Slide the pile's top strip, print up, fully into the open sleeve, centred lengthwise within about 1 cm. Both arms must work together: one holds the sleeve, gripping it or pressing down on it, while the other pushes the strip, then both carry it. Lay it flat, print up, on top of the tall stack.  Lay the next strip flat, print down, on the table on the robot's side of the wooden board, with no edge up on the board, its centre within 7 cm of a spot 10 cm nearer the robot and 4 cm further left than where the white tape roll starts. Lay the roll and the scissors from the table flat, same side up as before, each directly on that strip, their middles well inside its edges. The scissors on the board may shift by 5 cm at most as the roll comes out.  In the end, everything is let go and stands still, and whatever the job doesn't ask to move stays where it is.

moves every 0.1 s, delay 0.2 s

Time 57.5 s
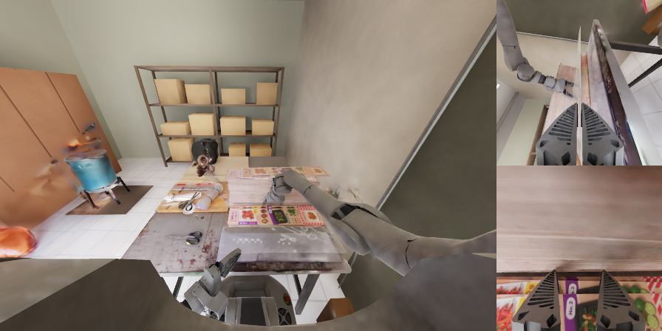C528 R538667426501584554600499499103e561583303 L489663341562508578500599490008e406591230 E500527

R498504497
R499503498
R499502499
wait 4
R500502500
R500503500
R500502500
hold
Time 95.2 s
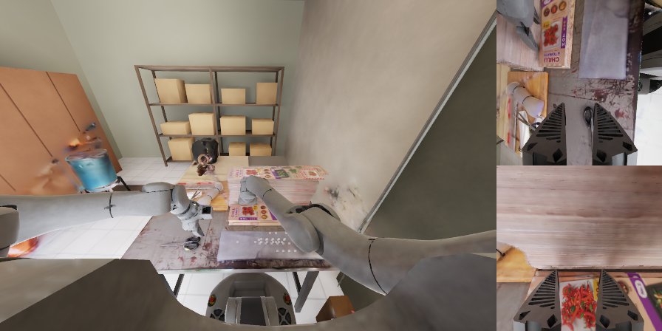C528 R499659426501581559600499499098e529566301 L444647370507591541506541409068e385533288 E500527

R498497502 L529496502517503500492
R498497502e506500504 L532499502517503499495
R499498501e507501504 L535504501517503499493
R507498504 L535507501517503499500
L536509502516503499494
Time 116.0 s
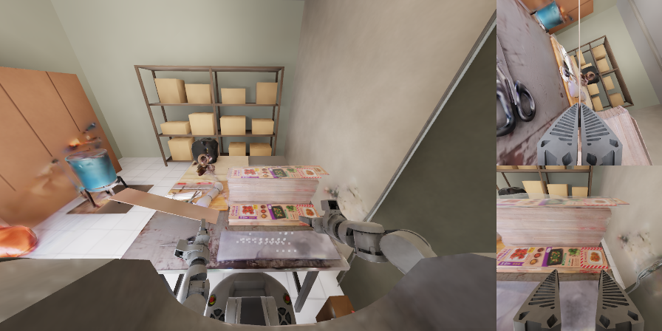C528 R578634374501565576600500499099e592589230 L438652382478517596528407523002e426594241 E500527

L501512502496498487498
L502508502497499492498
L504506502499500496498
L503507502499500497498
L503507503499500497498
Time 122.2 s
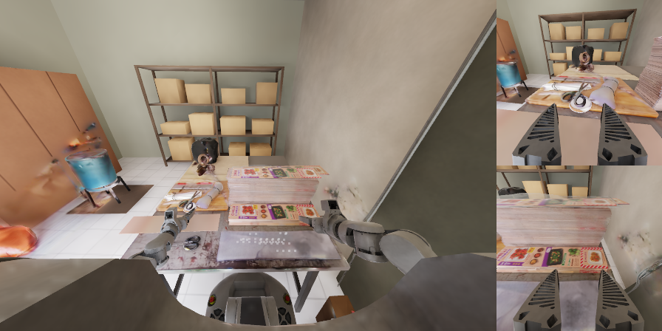C528 R578634374501565576600500499099e592589230 L403655404486533593599501515107e395572264 E500527

hold
B504500499
B508500499
B512500500
B516500500
B517500500
B514500500
B510500500
B506500500
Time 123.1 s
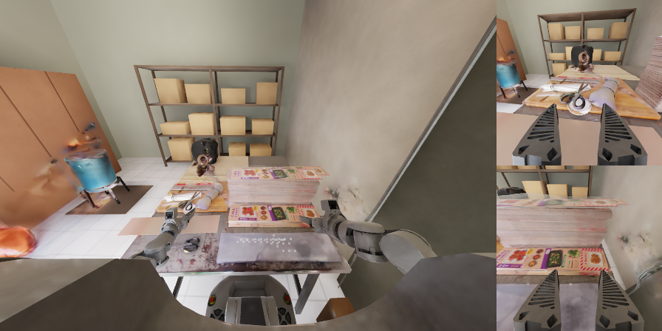C528 R576642373501565576600500499099e591597228 L402663402485533593599501515107e395580262 E500527

hold
hold
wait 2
L499508507
L498515513
L497518518
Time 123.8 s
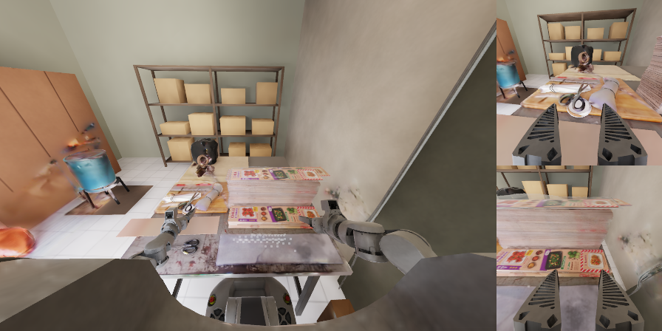C528 R578641376501565576600500499099e592595231 L404662406486533593599501515107e397579266 E500527

L498516518
L499510513
L499507512
L499508511
L500506510
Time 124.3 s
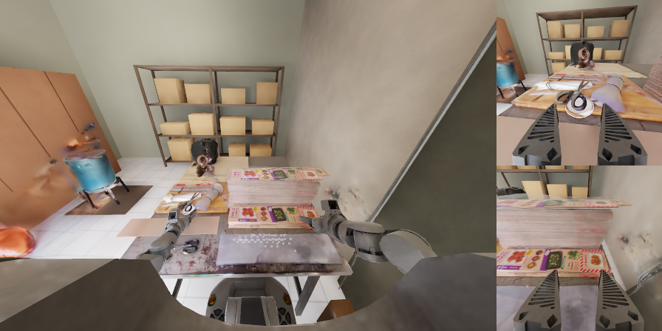C528 R578641376501565576600500499099e592595231 L402670412486533593599501515107e404583274 E500527

L500504509
L500503508
L500503507
L500502504
L500501504
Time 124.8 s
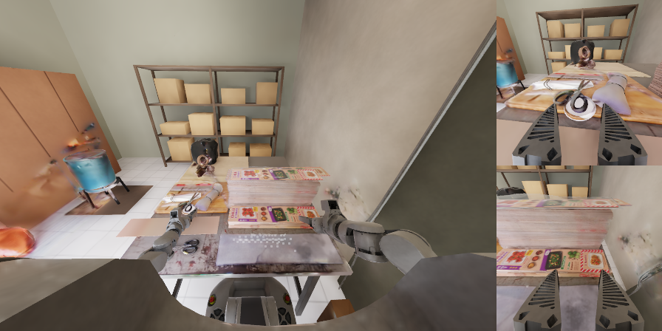C528 R578641376501565576600500499099e592595231 L402672416486533593599501515107e408584279 E500527

L500502506
L500503507
L501502505
L501501503500500500482
L501500501500500500482
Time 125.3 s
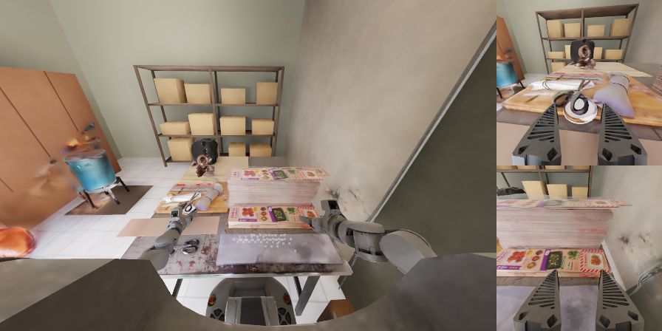C528 R578641376501565576600500499099e592595231 L401673419486533593599501515107e410584282 E500527

L501500500500500499492
hold
L499502499
L499502499
L499501500500499500482
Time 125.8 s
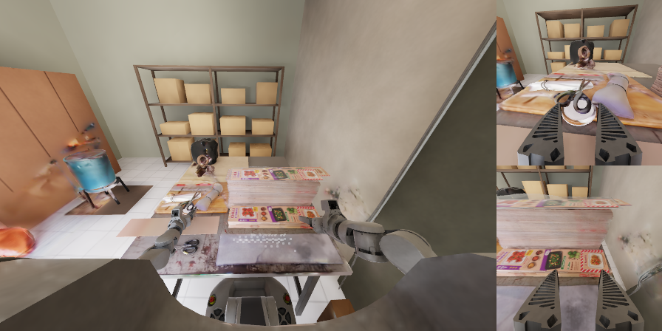C528 R578641376501565576600500499099e592595231 L402673420486533593599501514087e411584283 E500527

L499501500500499500482
L499500500500500500492
L499500500500500500494
L499500500500500500494
L500500500500500500494
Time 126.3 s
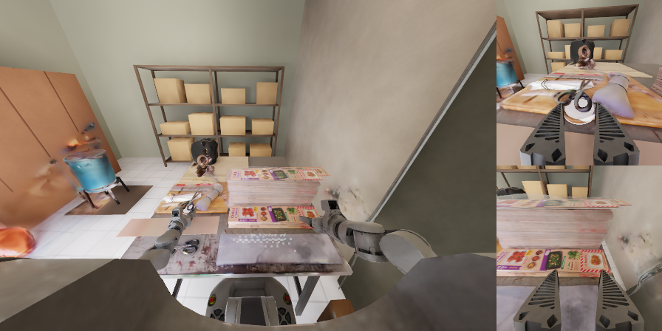C528 R578641376501565576600500499099e592595231 L402674419486533593599501515077e410584283 E500527

L500500500500500500504
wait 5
L500498501493500499500
L500495502486500498500
L499492501482501499500
L498492501481501499500
L498490504481501498500
L498489507482500498500
L498488509482500499500
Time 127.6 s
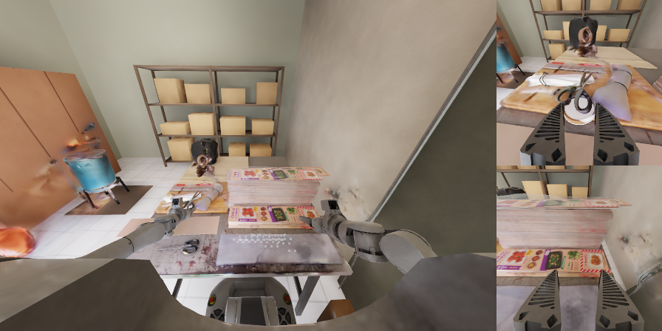C528 R578641376501565576600500499099e592595231 L402671420488557581599500515077e400574283 E500527

L498487510482500498500
L499487510482500498500
L501487511482501498500
L502486511483501497500
L505489513488500497500
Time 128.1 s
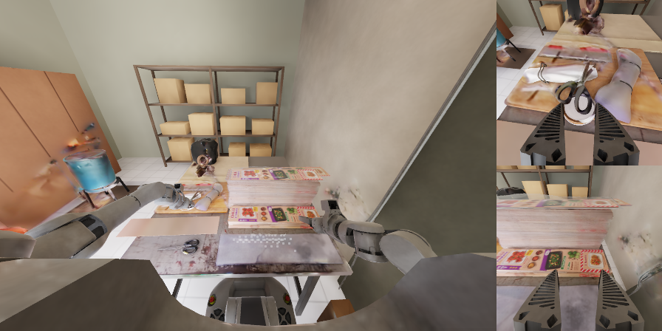C528 R578641376501565576600500499099e592595231 L400669421491582557599501515077e402560299 E500527

L503484512491499498500
L504485502496500499500
L504485497
L496499486e474515480
L494506484
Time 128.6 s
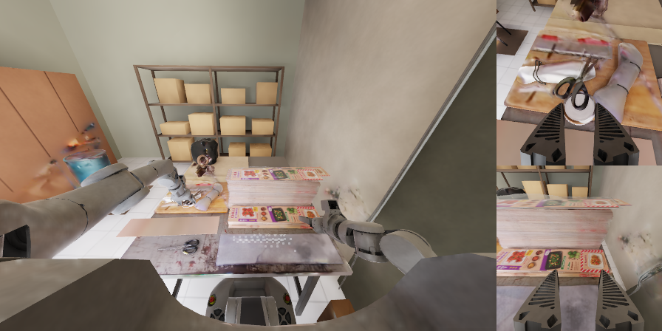C528 R578641376501565576600500499099e592595231 L402664424494590543599499515076e416544318 E500527

L496504489
L498503491
L498503490
L498502490
L498503490
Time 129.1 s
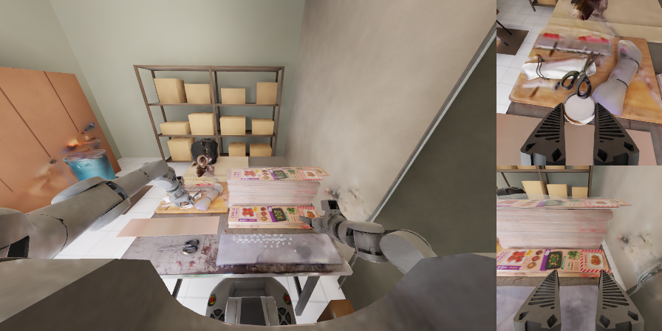C528 R578641376501565576600500499099e592595231 L401664419494590542599500514076e407549311 E500527

L499503491
L499503494
L499502497
L499502498
L499501498
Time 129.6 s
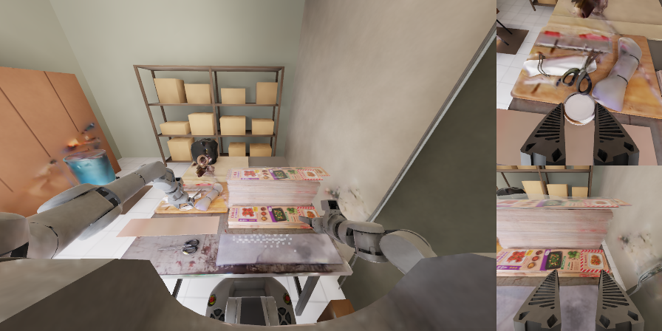C528 R578641376501565576600500499099e592595231 L401664417494590542599500514076e404551308 E500527

L499501498
L499501498
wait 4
L500501492e494504493
L500501483e487509483
L497502476
L497504473
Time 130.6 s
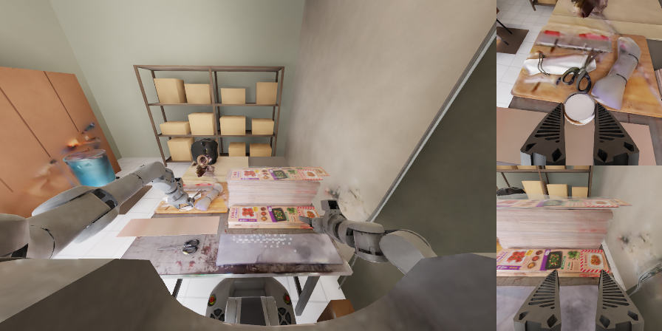C528 R578641376501565576600500499099e592595231 L401664415494590542599500514076e402552305 E500527

L496506473502500501500
L494507474505500502500
L489510478511500503500
L487512482515500503500
L486515481517500503500
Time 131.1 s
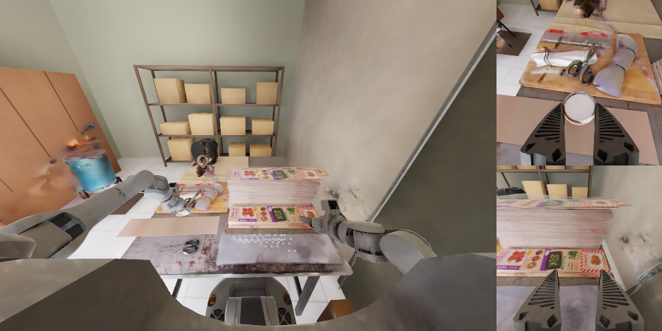C528 R578641376501565576600500499099e592595231 L400663405493587549599500515076e393558289 E500527

L488514482517500503500
L489514481517501503500
L489513483517501503500
L489512483518500502500e505522467
L490511484518500502500e510528471
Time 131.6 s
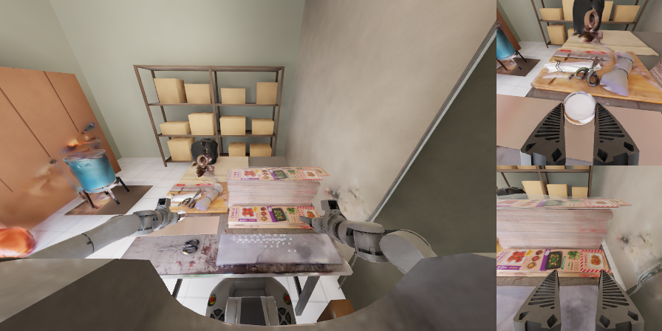C528 R578641376501565576600500499099e592595231 L394667399488567573599501515076e387564267 E500527

L492514482517500502500
L493512485516500501500
L496508490510500500500
L498507493507500500500
L499506496508500501500
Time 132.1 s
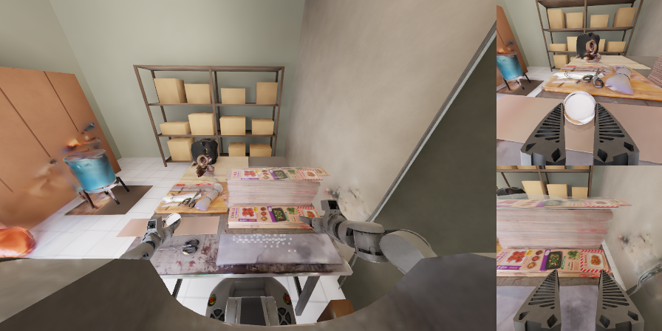C528 R578641376501565576600500499099e592595231 L388671393486541590599501515076e392576257 E500527

L501506497506500501500
L503503501
L504503503
L504503503
L504505502
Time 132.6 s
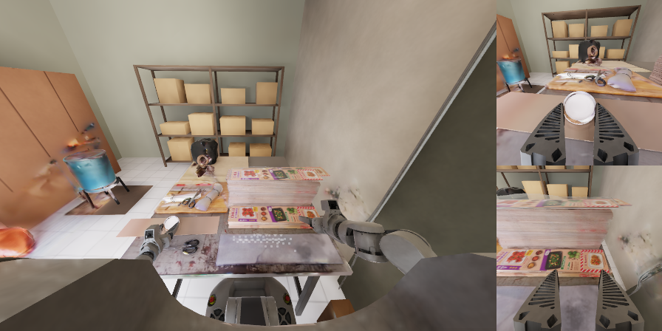C528 R578641376501565576600500499099e592595231 L386674390484534593599501516076e398582257 E500527

L504507501
L505506500
L505504500500501500514
L505502501500501500514
L504500502500501500509
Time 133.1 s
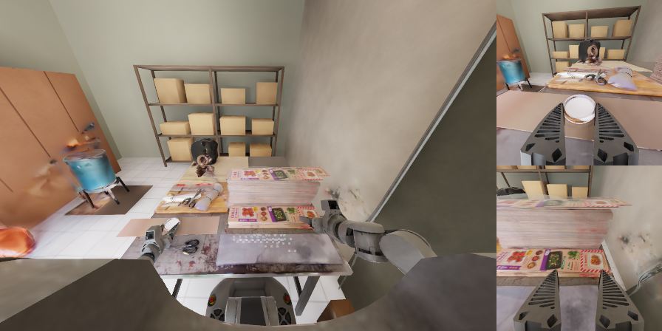C528 R578641376501565576600500499099e592595231 L386676390484533593599501516077e399584258 E500527

L504498502
L504499502
L502500501
L501500501500501500521
L501500500500501500521
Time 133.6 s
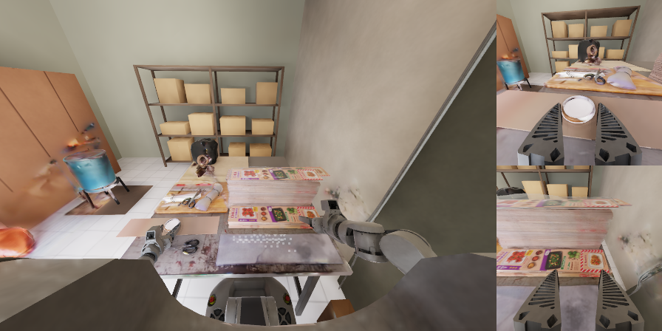C528 R578641376501565576600500499099e592595231 L387676390485533593599501516087e399584259 E500527

L500500500500500500511
hold
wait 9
L500489496
L500479492
L503479486496504503500
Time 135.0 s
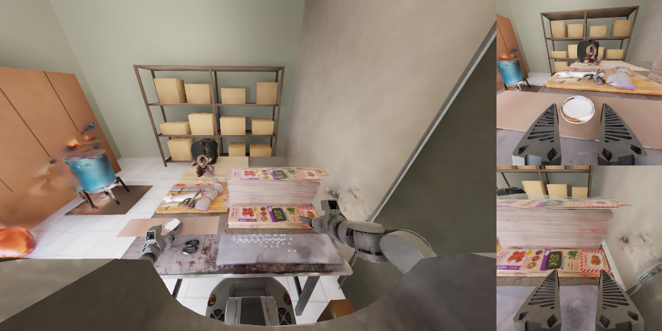C528 R578641376501565576600500499099e592595231 L388675391486533593599501515106e398582258 E500527

L508482482492509505500
L510490483490513507500
L511498485489514509500
L512501488489514509500
L512499489489514508500
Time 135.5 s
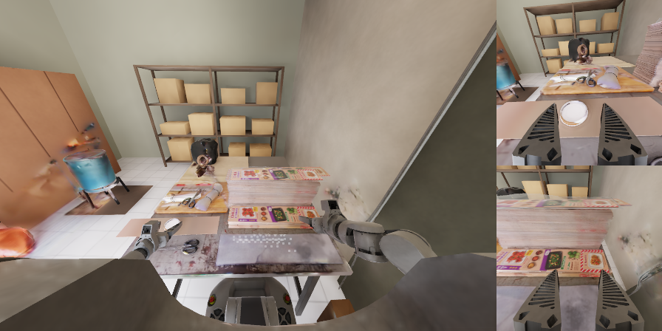C528 R578641376501565576600500499099e592595231 L391666386493540592600507504106e388570252 E500527

L512499489489514508500
L512499489489514509500
L512499490489514509496e493475504
L512498491490514508500e495479503
L514504485489514508500
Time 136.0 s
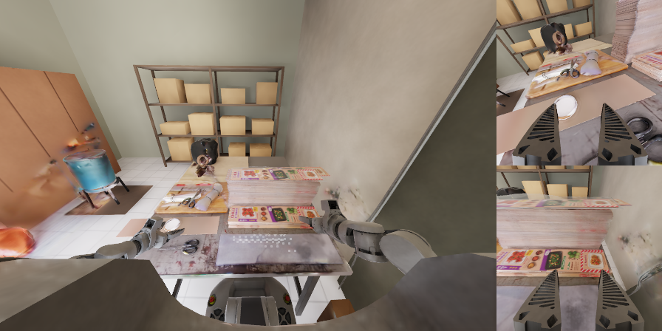C528 R578641376501565576600500499099e592595231 L398666380508557582595520477106e381553256 E500527

L513501487489514508500
L512496492490515508500
L512497492490515509500e499493503
L512495494490514509500e500500502
L514500489489512507500
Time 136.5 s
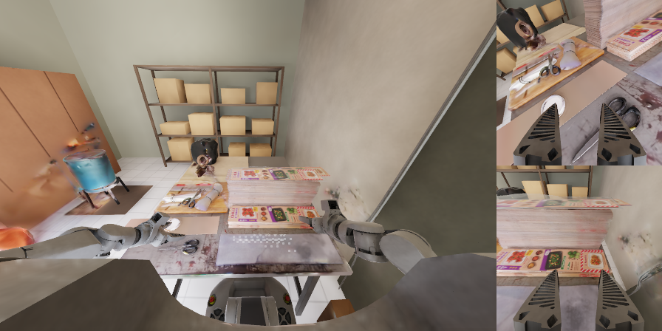C528 R578641376501565576600500499099e592595231 L406665375519574564581526447103e379543260 E500527

L514497492490513507500
L513493496491514508500
L513491499491513508495e503510513
L515490500491513507495e505514515
L518493496491513506500
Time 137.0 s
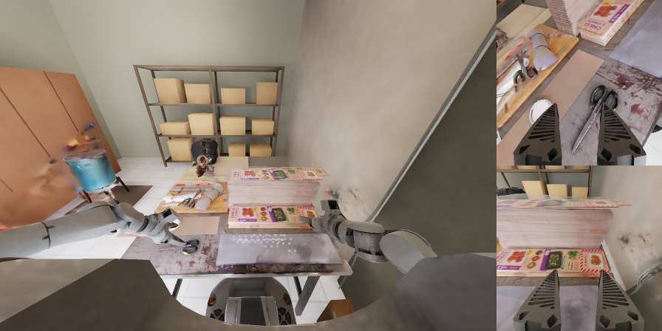C528 R578641376501565576600500499099e592595231 L412666368520588543560523424102e379543265 E500527

L516492497491513507500
L515490500492513507500
L516488503492513507500
L516489501492513507500
L516489502492513507500
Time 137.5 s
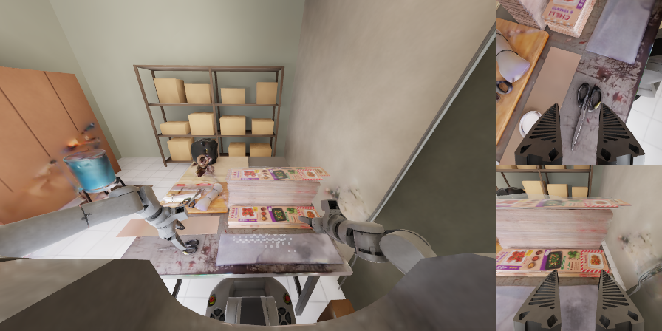C528 R578641376501565576600500499099e592595231 L420666363515597520536513408098e382547275 E500527

L515492501492512507500
L514493503493511505500
L511494504495508503500
L506499504498504501500e505490516
L503503503e502488511
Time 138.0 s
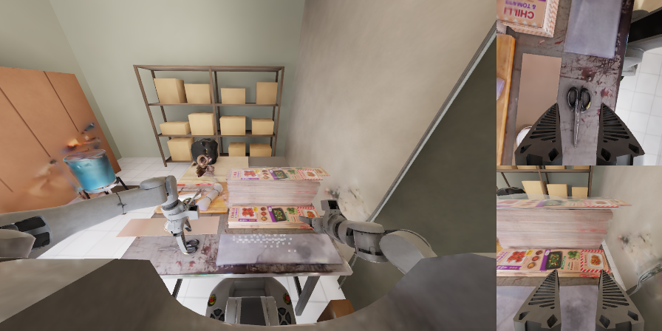C528 R578641376501565576600500499099e592595231 L426665360506600502515501401098e388549288 E500527

L498499509
L499502506
L501506500
L502507499499501500500e503494507
L502505498e502493507
